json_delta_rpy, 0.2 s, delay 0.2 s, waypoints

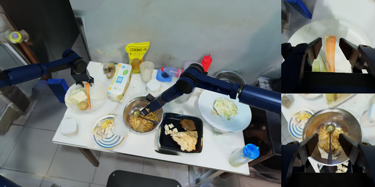R 458 45 147, 15 42 -90, 83 -55 -12, 50. L 641 444 31, 21 6 -98, 29 -96 0, 43. Camera 17 -1 931, 56 9 -82, 16 -99 0

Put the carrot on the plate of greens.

{"right": {"position": {"x": 0.8, "y": -0.3, "z": -0.6}, "rotation": {"roll": -0.2, "pitch": -0.3, "yaw": 0.3}, "grip": 0.69}, "left": {"position": {"x": 0.1, "y": 0.0, "z": -4.1}, "rotation": {"roll": 0.1, "pitch": 0.0, "yaw": -0.1}, "grip": 0.33}}
